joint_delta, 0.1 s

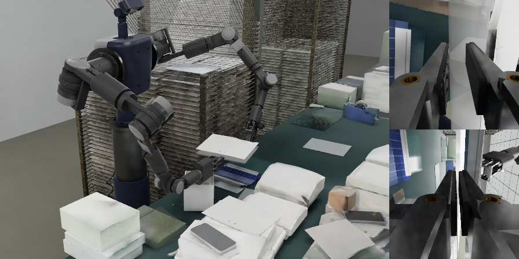R joints -22 75 -51 -75 -104 55 89, 471 -39 189, 21 98 -5, 2 4 100, 2. L joints -21 77 75 -70 144 57 34, 547 140 202, -5 -75 -66, -5 -66 75, 14. Camera 943 -1677 951, -32 88 -34, 94 34 0

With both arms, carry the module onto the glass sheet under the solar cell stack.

R498502502502499502497498 L500499501500501501502486
